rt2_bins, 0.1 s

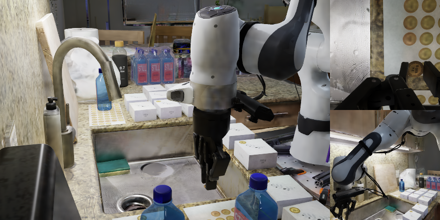R 524 212 84, 0 0 -100, 15 99 0, 18. Camera 875 772 459, -39 -87 -32, -91 41 0

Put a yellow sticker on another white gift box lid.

0 126 112 128 128 128 128 231
